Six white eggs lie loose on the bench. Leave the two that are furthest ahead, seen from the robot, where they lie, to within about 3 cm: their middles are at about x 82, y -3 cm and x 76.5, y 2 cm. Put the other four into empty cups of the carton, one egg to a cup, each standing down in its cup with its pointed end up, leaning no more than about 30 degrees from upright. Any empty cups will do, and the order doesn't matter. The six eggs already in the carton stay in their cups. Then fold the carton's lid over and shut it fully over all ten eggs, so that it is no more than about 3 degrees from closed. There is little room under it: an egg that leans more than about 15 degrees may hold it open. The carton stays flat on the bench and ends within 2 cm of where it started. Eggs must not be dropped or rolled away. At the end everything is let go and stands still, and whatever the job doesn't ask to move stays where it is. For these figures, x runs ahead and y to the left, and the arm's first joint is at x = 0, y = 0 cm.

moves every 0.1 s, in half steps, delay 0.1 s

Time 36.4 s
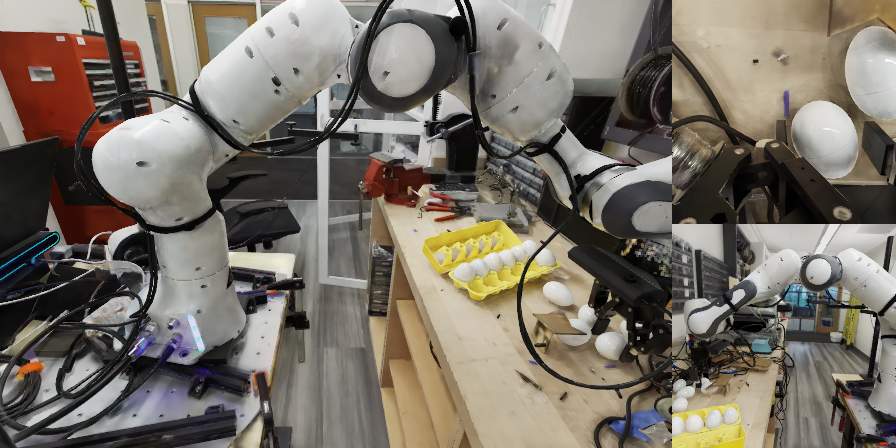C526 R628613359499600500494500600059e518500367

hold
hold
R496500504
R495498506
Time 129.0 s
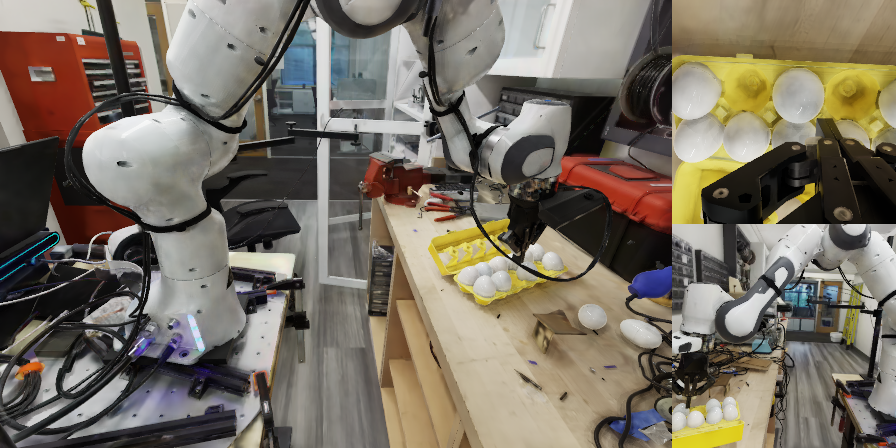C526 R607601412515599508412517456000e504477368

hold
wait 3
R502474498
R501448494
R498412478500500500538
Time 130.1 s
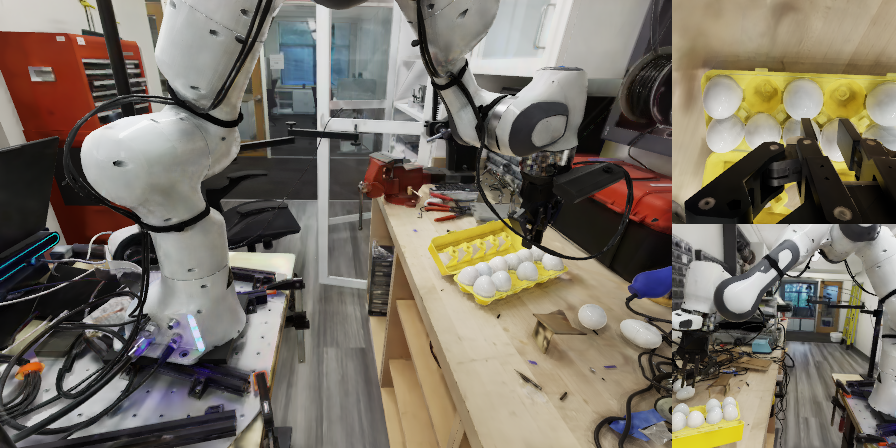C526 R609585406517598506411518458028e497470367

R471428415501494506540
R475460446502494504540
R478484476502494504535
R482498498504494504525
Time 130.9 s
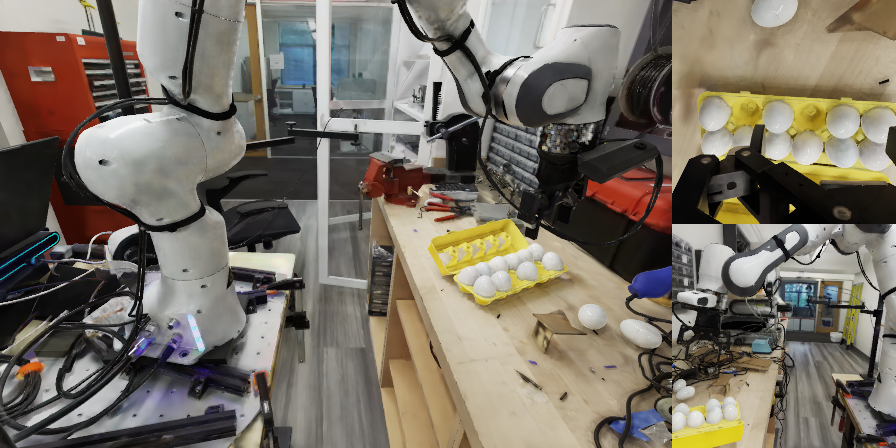C526 R605574394516599507411517457088e489463364

hold
R504498500
R504498500
R506498501
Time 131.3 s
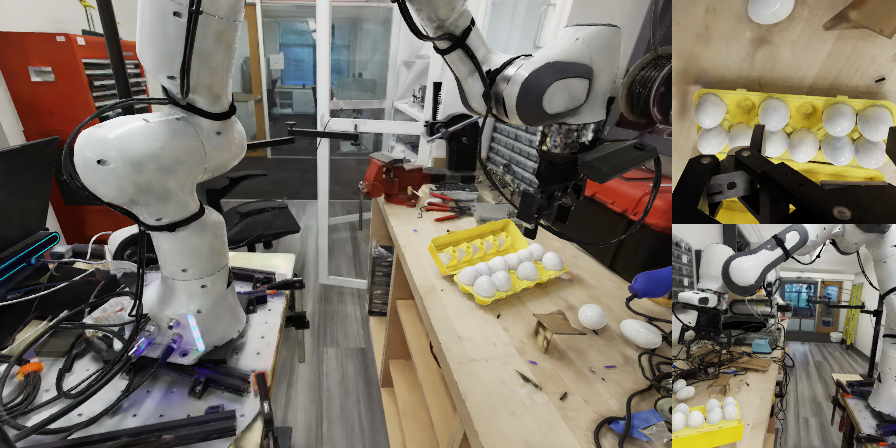C526 R605574394515599507412516456088e488463363

R506498501
R506498501
R504500500
hold
R502502502
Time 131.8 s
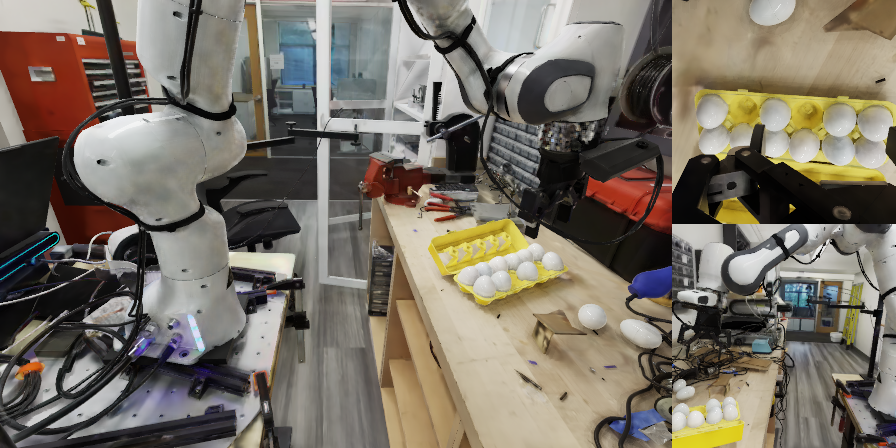C526 R605573394515599507412516456088e488463364

R502504502
R502504502
R502502502
R502504502
R502502502
R502502502
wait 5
R497502510498506500500
R492504521496510500500
R482506543492520499500
R475508556486528497500
R468512565480536494500
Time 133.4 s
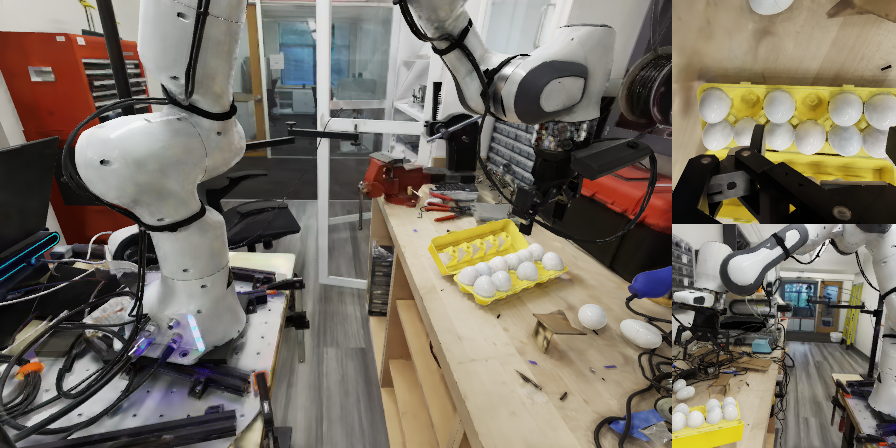C526 R604574399514599506409516461088e489463365

R460512571476542494500
R466508543480532494500
R466506539479536492500
R467504533477540490500
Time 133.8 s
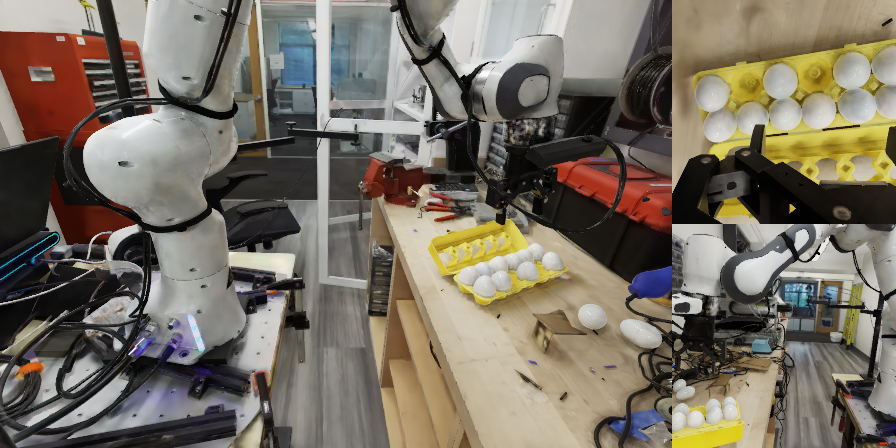C526 R600576412515599496404514475088e490463372

R466506539475546486491
R465506551475548484491
R469506554476548482489
R475508552476548480495
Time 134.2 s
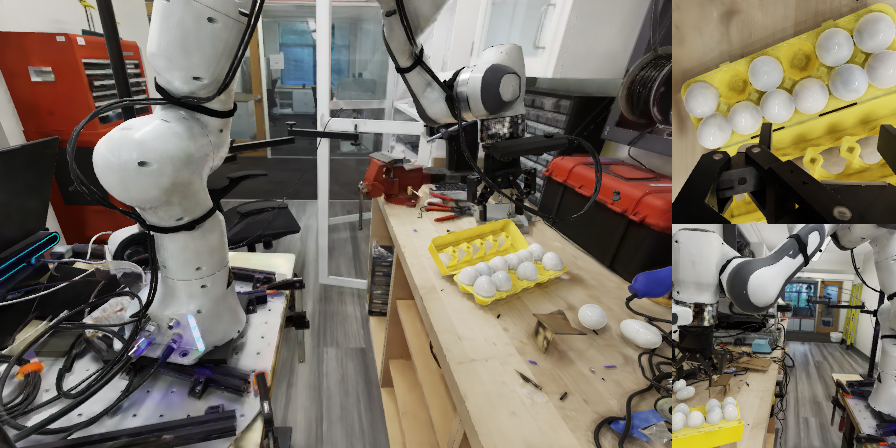C526 R595578420517597483401516495078e489464379

R484512549476548478491
R488518549478548476500
R492522545478548474492
R494524546478546472495
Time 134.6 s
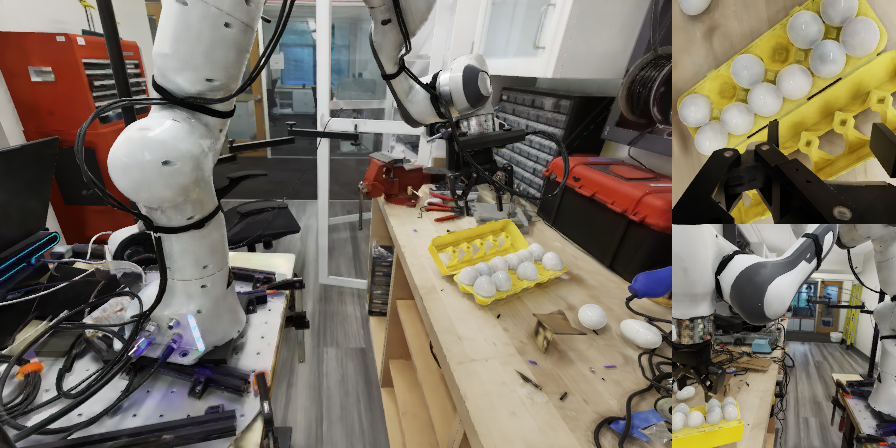C526 R589580429519593468405525516069e490466387

R498524542479546470492
R498524542479544468500
R500524540479544466495
R503524538479542466500
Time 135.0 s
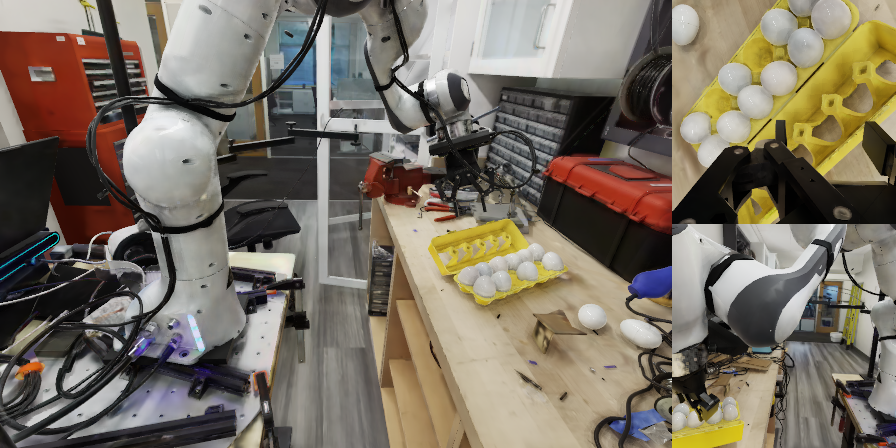C526 R586584437521587454414538534060e492471396

R505524535479540464500
R507526533479540462500
R510528529479538460500
R510528527478538458500
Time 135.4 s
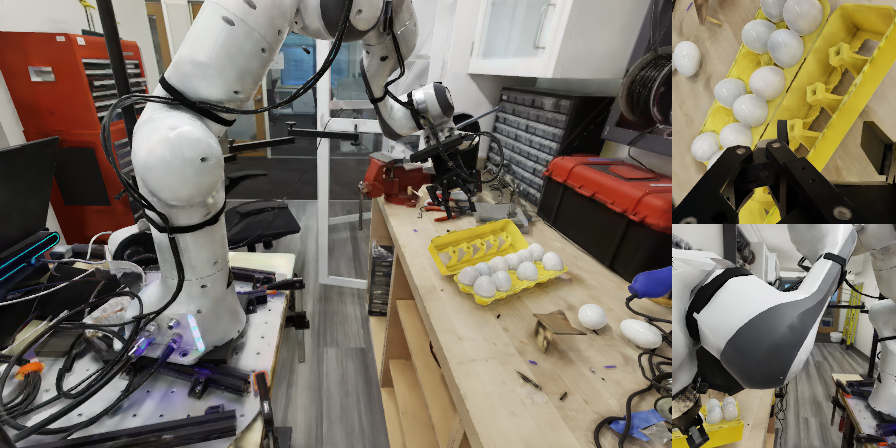C526 R583587443522578442429554546058e494478405

R512530523478536456500
R512528521480532458500
R517522514485522467500
R519518508487520469500
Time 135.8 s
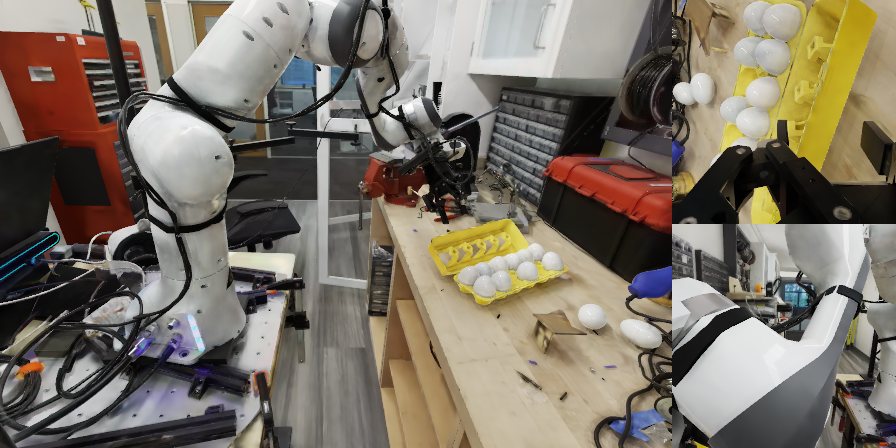C526 R581592447523568431449569551058e495488415

R522514500489518469500
R520512498489518469500
R518510500488512475500
R516510497488512475500
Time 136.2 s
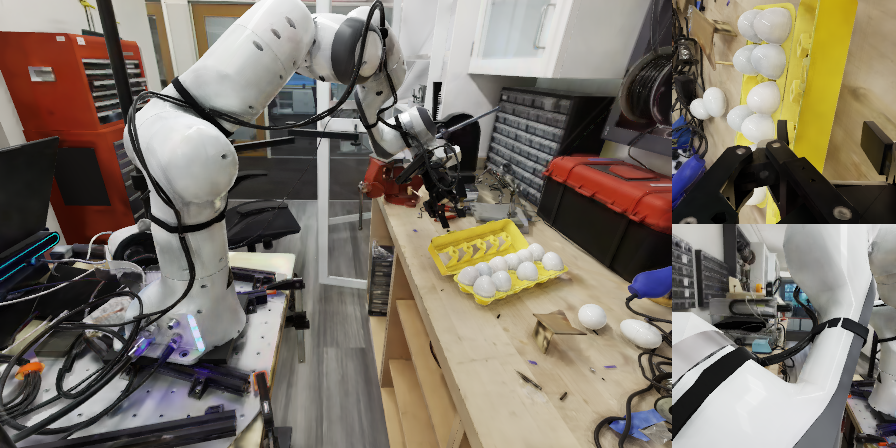C526 R582595447524562425462577552058e496494420

R517510493488512475500
R519510492490510475500
R519506494492506481500
R517502493493504485500
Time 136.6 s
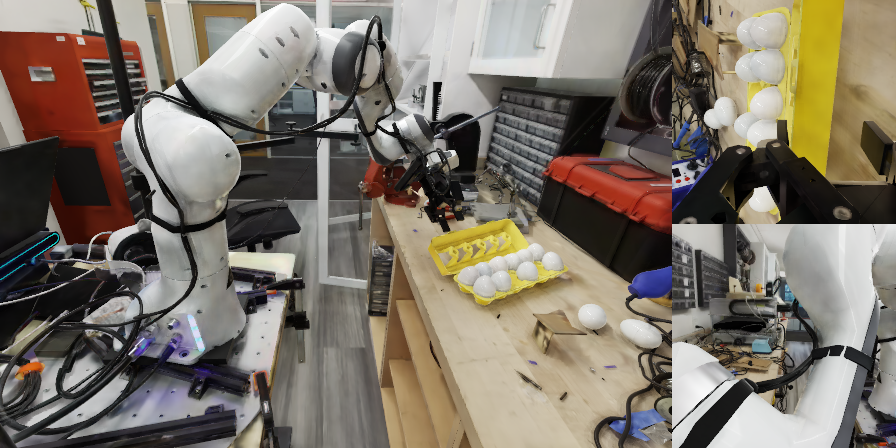C526 R582597447524557422472582551058e496499423

R516496495495500490500
R514494495495500492500
R514492495497498492500
R512494495497498494500
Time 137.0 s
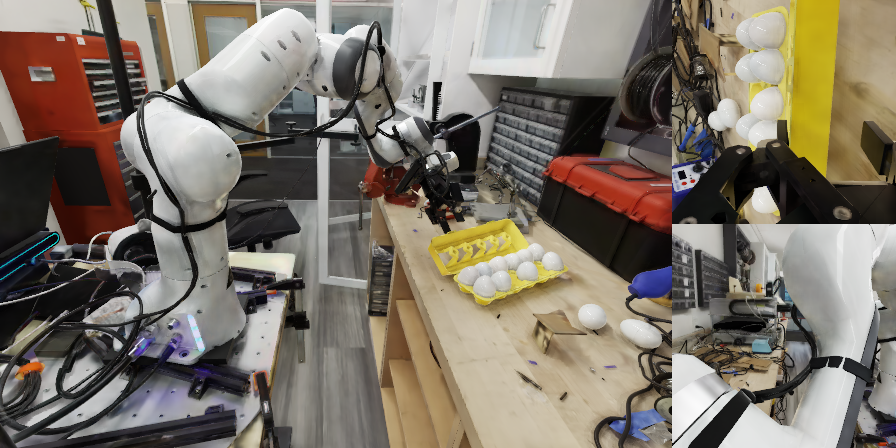C526 R582598447525556421475583550058e496501424

R510496495497498494500
R506500497
hold
hold
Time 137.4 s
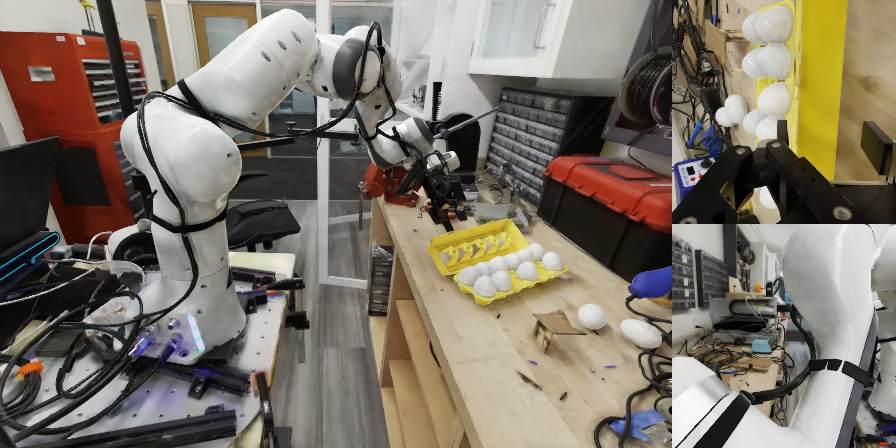C526 R584597447527554420478584549058e496501424

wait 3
R505506488
R510512479
R510514479
R510520477
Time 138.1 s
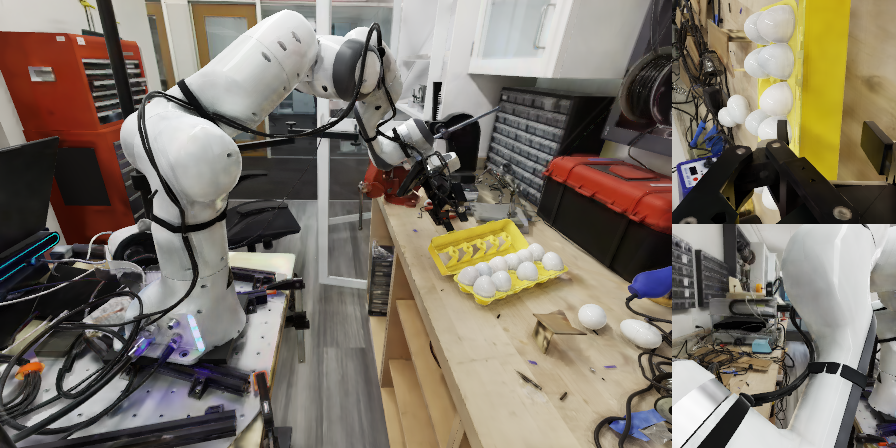C526 R585597445527553419478585548058e496502424

R510522479
R510522479
R510522481
R507520485
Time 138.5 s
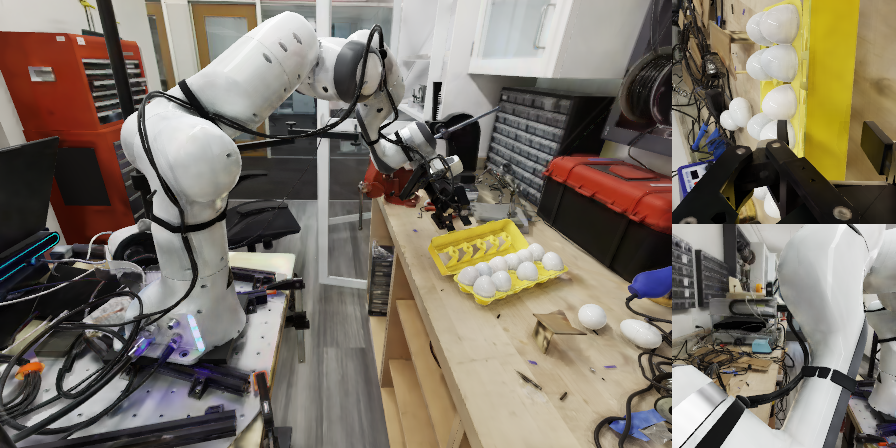C526 R586599442526552419479586547058e497503424

R507520485
R507520485
R505518486
R505516490
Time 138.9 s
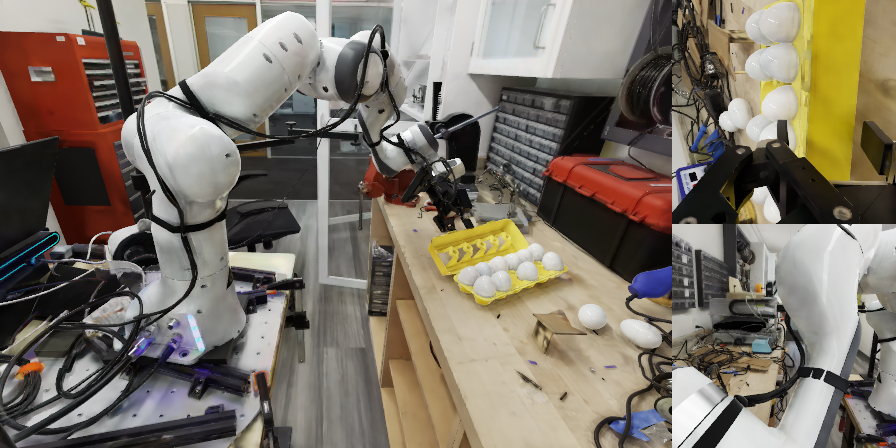C526 R587600441526552418479586547058e497503423

R503514492
R502512496504498500466
R500512496504498500466
R500512496504498500470
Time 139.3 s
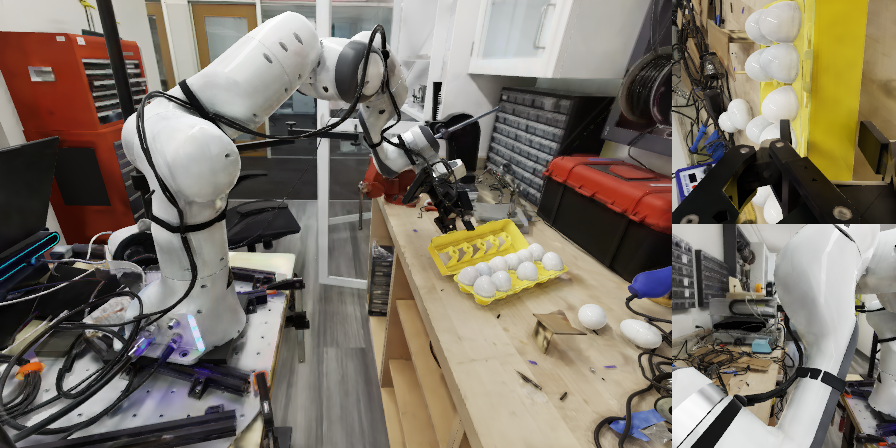C526 R587601440526552419479586547049e498503423

R500510496504498502481
R500506496504498502485
R500504496502500502486
R498502496502500502486
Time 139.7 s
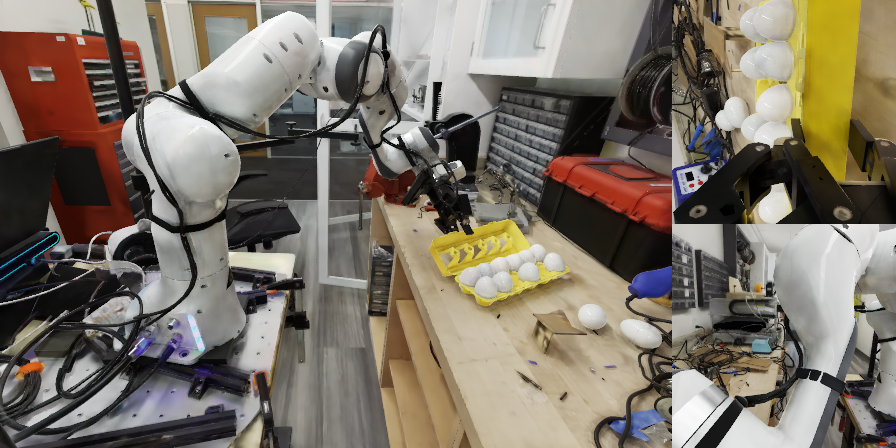C526 R588602440527552419478585548038e498503423

R496502498
R496502500
R496502500
R496502502
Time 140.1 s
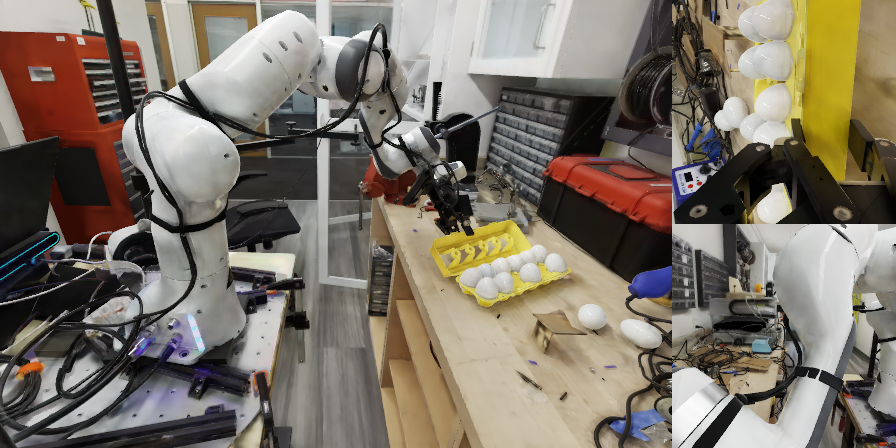C526 R588602439527553419478585548038e498502422

R496500502
R496500502
R496500502
R496500502
R496500502
R496500502
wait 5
R498494500506500503490
R498490498510500505490
R500482498521500510490
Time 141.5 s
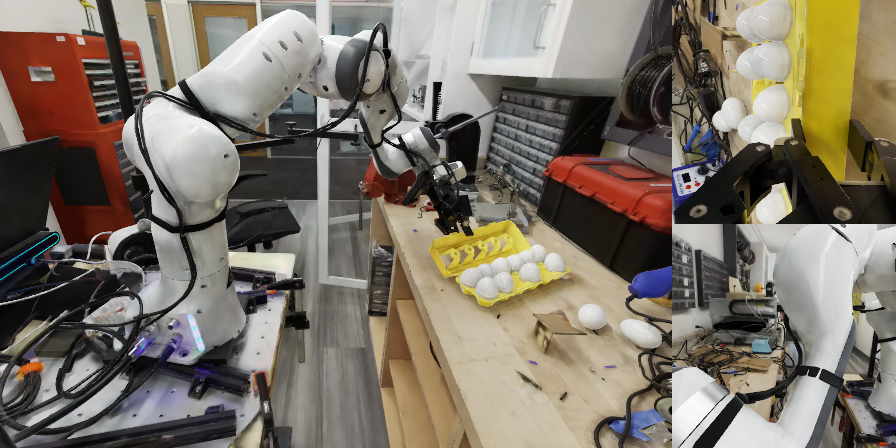C526 R587602439527554420477584549038e498500421

R502476496529500515490
R503470494539498517490
R505464494542498520490
R503462492544496522490
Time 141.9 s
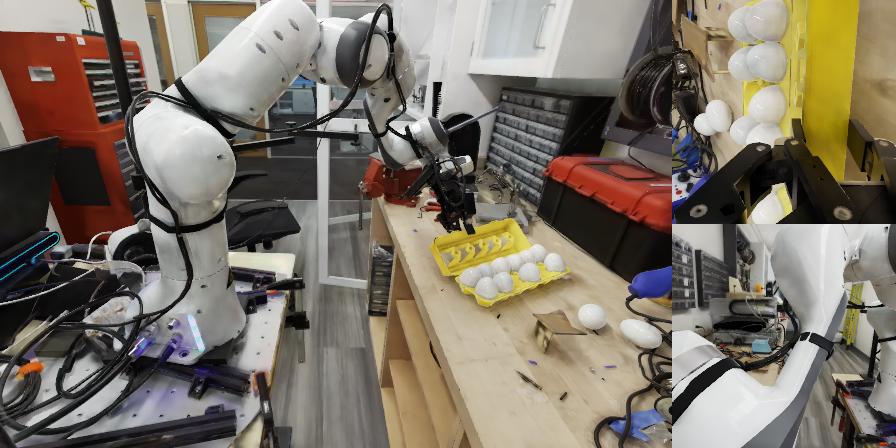C526 R588600439522565428472575560037e499494416

R503462490544496522490
R501464488544494522490
R501466488544494522490
R503468486544494522490
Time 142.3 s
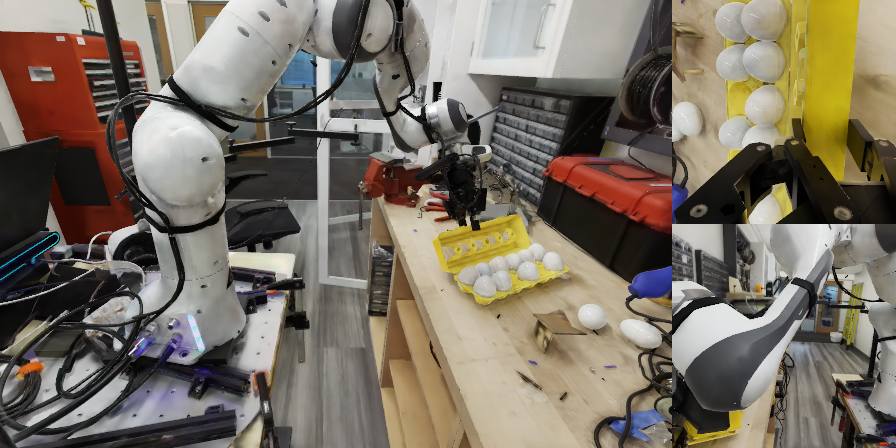C526 R589595438514582445464556575037e499484405

R503470486544496520490
R508474483544496520490
R510476483544496520490
R512478479544496520490
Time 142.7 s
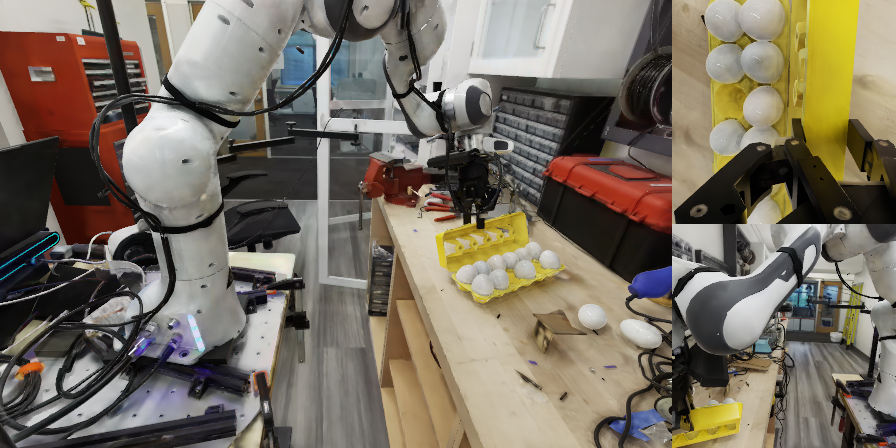C526 R590591435504594465458533584037e499477395

R514480479544496520490
R516484477542498520490
R518486476542498520490
R520490474542498520490
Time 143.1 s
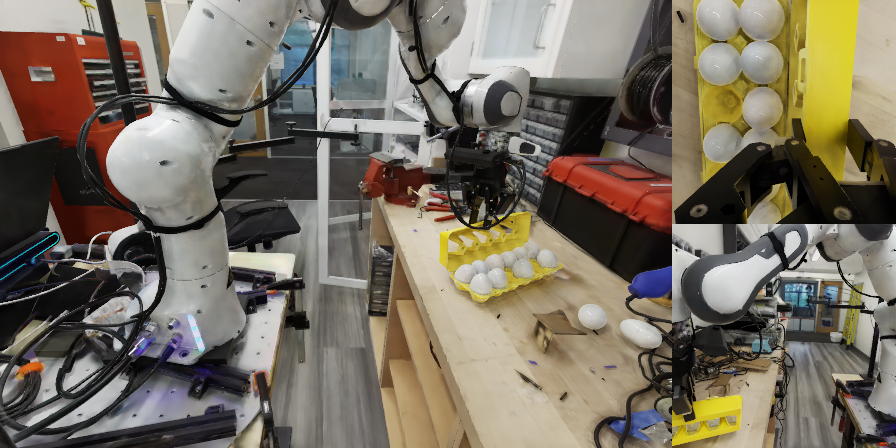C526 R591589431492599490455506589037e500474384

R522492474544498520490
R525494472544498520490
R529498472544498522490
R531502473544498524490
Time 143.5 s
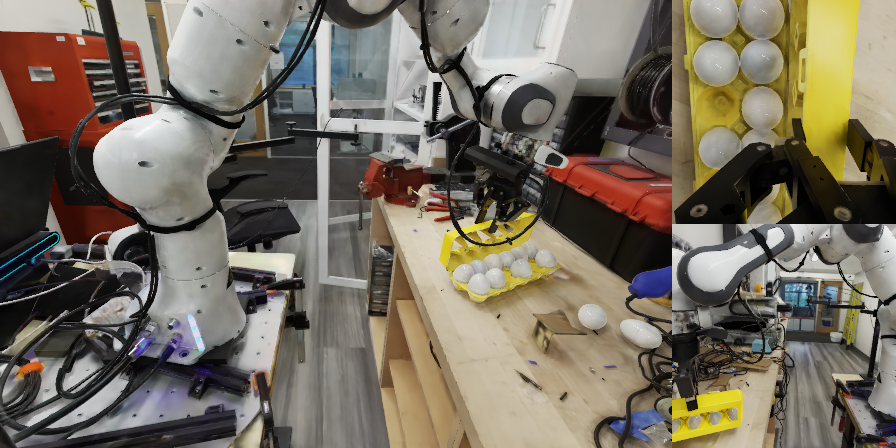C526 R592587427483598509455484588037e502475377

R535504473544498524490
R538506473546498524490
R538510473546498526490
R538514475548498526490
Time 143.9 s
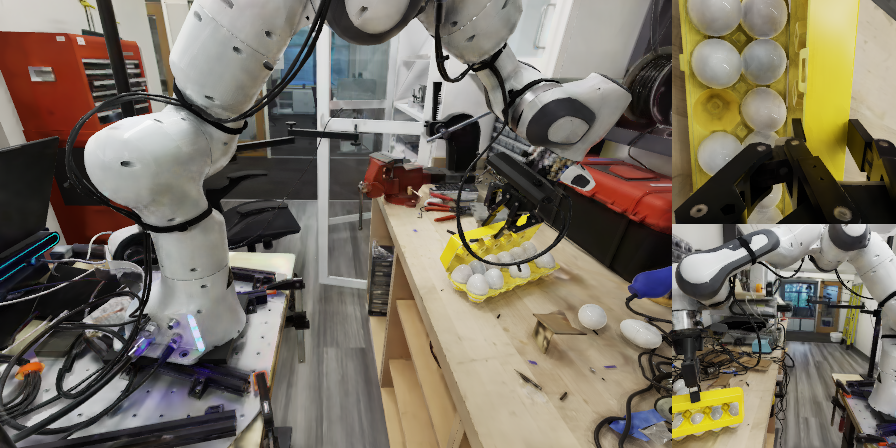C526 R594587422473592529457462582037e506479369

R538516477546498524490
R535514485536498519490
R533516489531500517490
R531516493527500514490
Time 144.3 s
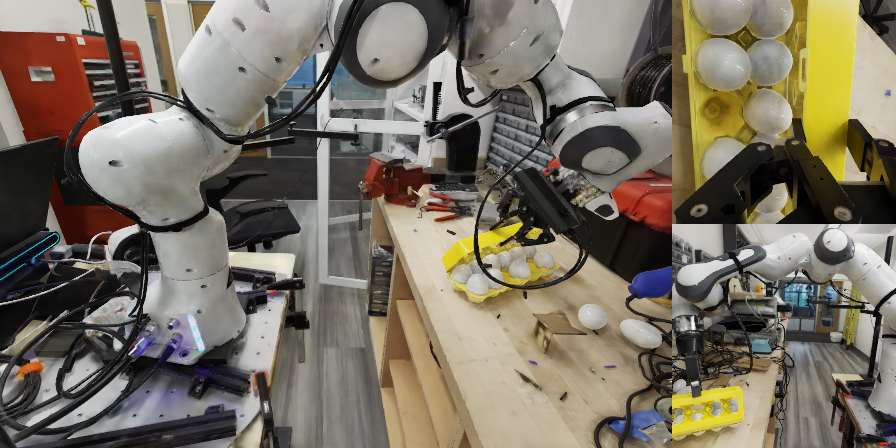C526 R596589417462580547463440571037e512489361

R531516495527500512490
R529516492525500512490
R527518488525500512490
R527518486525500512490
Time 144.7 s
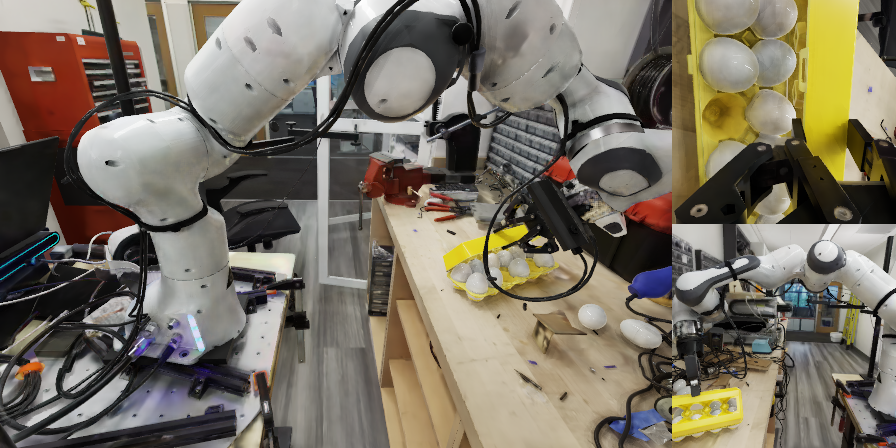C526 R597590416459573554466432565037e515496358

R525516490521500510490
R523514492515500507490
R520512496510500505490
R518510498
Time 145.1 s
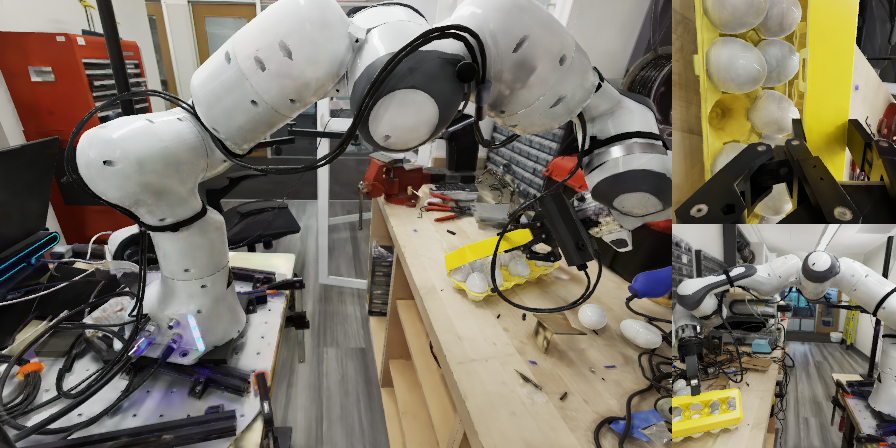C526 R598591415456566560469426559037e518502356

R516510497
R514510495
R514508495
R514508497
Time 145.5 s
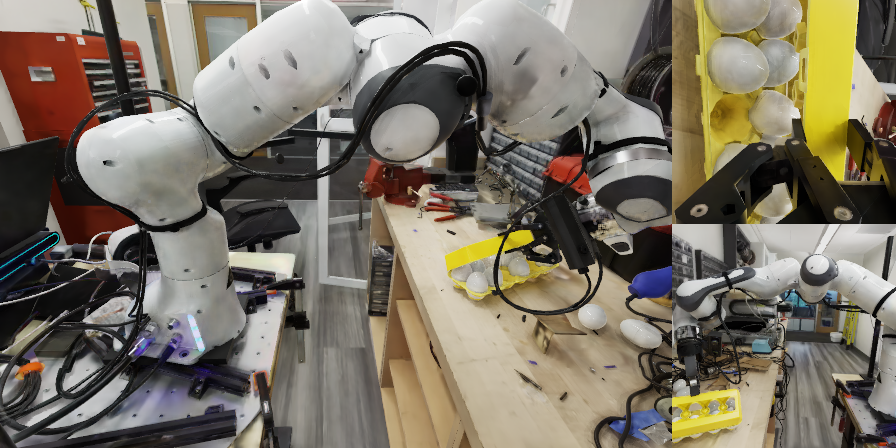C526 R599591415454564561470424557037e519505356

R514508497
R512506497
R510506497
R507506495
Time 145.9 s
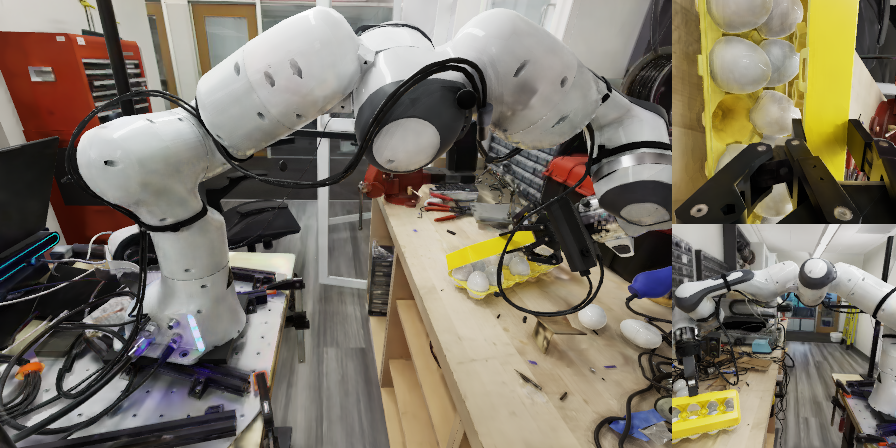C526 R600591416454563562470423556037e520508356

R505506492
R503506490
R503506490
R503506490496502498518
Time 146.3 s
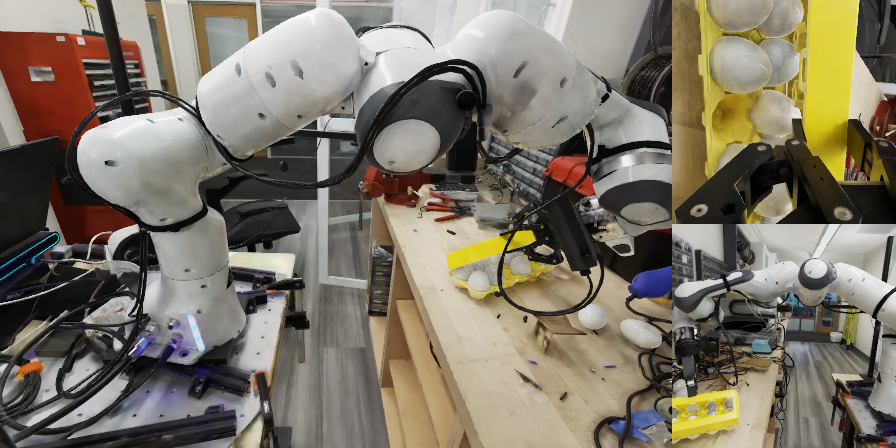C526 R600591416454563562470423556037e520508357

R503506490496502498518
R503506490496502498517
R500498496498500498507
R498494500
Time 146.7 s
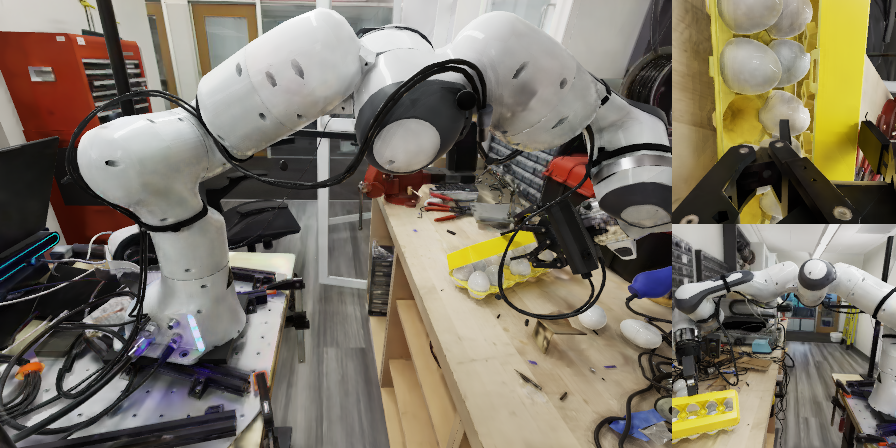C526 R601593415455564562470424558054e520508357

R496492502
R496492502
R496492502
R496492500
R496494500
R494496499
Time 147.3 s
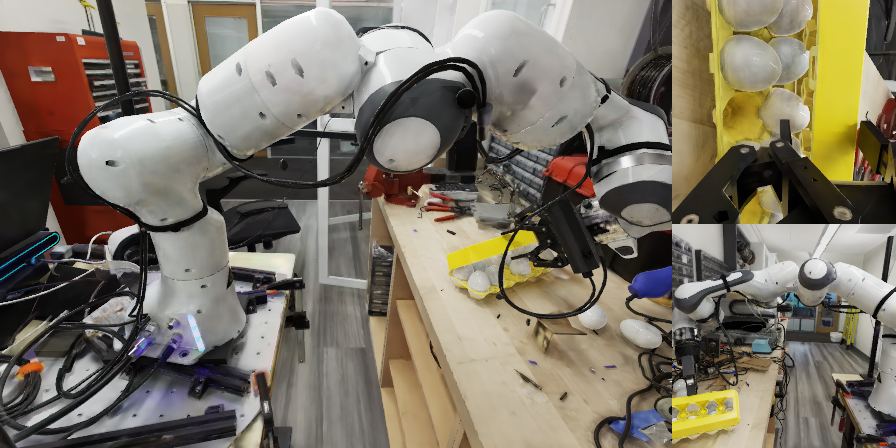C526 R601592415455565562469424558054e520508357

R491506509492502497500
R490514517486506495500
R496520504477506488500
R501522484467506483500
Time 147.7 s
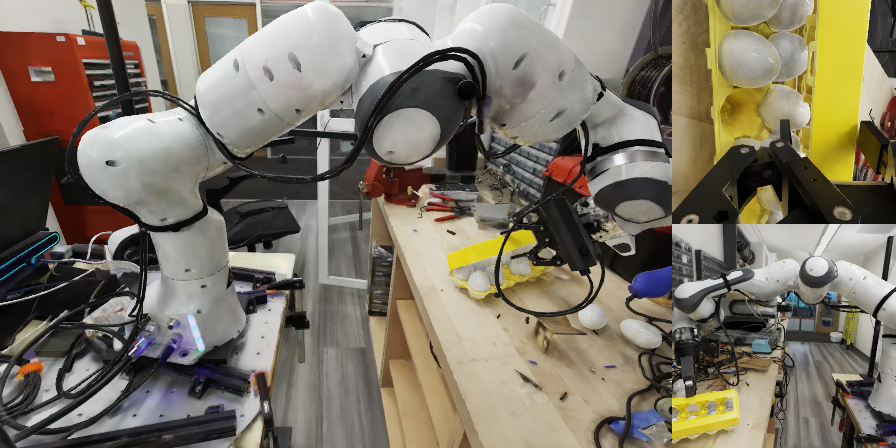C526 R602593416458567561468426560054e519505357

R505518466460508480500
R508516455456508478500
R506516450454508478500
R504518450454508478500
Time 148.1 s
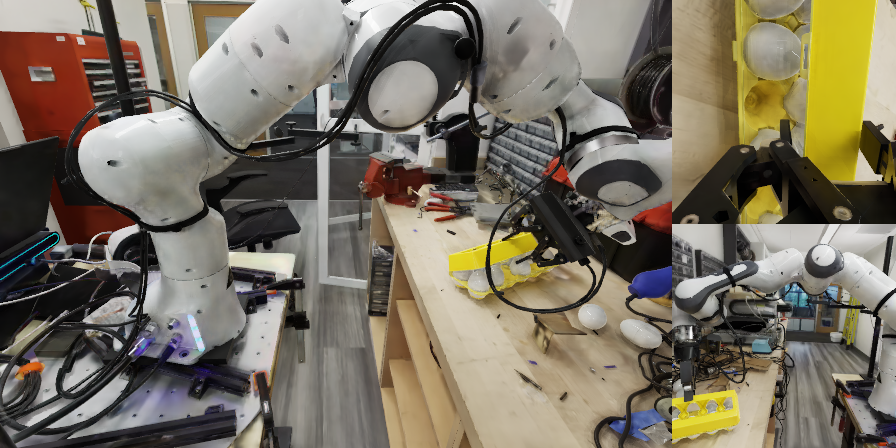C526 R604596414468580550462441571054e516496360

R504522456456506478500
R501522462460506480500
R498518472469506485500
R498518476473506488500
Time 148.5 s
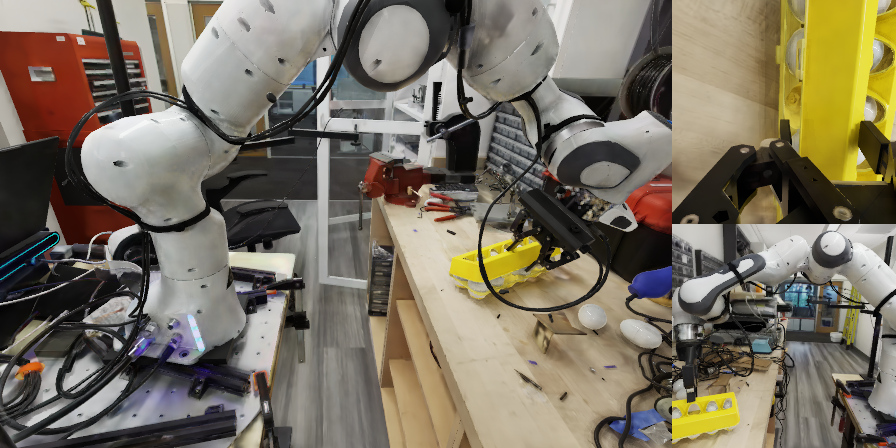C526 R606599408479592534457460581054e512488363

R500516478475506488500
R502516480477506488500
R499518486481506490500
R499518490485504493500
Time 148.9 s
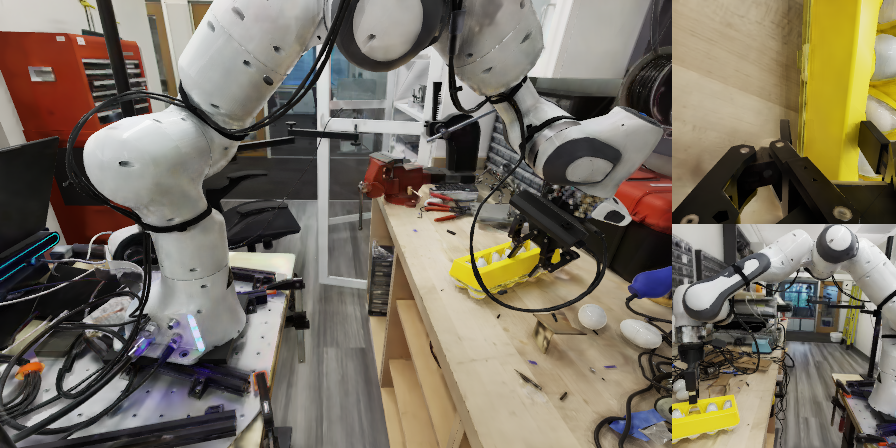C526 R606601406486596525456472585054e510485366

R499518492486504495500
R499514494490504497500
R498514496492504499500
R498514496492504501500
